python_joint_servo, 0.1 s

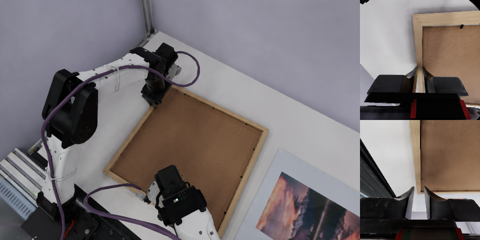R joints 60 113 85 -60 0 -32, 187 -14 52, 0 3 -100, 100 5 1, 31. L joints 0 129 104 -54 -5 -2, 447 320 26, 19 9 -98, 5 -100 -8, 16. Camera 137 -6 756, 37 26 -89, 57 -82 0
right.servo_j([1.041, 1.976, 1.479, -1.045, 0.006, -0.564])
right.gripper.move(0.031)
left.servo_j([-0.008, 2.245, 1.810, -0.935, -0.093, -0.040])
left.gripper.move(0.016)

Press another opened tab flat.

right.servo_j([1.035, 1.957, 1.478, -1.049, -0.013, -0.572])
right.gripper.move(0.032)
left.servo_j([-0.011, 2.292, 1.794, -0.951, -0.080, -0.036])
left.gripper.move(0.000)
